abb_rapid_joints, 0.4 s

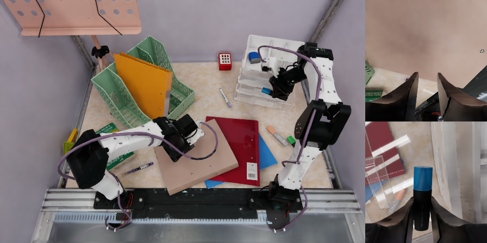R joints -12 113 109 -77 -31 -75, 402 -330 175, 24 48 -84, 90 -43 1, 26. L joints -54 90 60 -49 0 0, 164 82 76, 13 -17 -98, -81 -59 0, 30. Camera -169 13 937, 50 4 -87, 1 -100 -4
T_ROB_R: MoveAbsJ [-11.9,112.6,108.8,-77.3,-31.2,-74.6], vmax, fine, tool0;
T_ROB_R: g_MoveTo 26.3;
T_ROB_L: MoveAbsJ [-54.0,89.6,60.2,-48.9,-0.4,0.2], vmax, fine, tool0;
T_ROB_L: g_MoveTo 29.8;

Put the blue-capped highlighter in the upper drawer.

T_ROB_R: MoveAbsJ [-12.5,113.0,107.2,-77.1,-31.3,-75.2], vmax, fine, tool0;
T_ROB_R: g_MoveTo 12.0;
T_ROB_L: g_MoveTo 29.5;
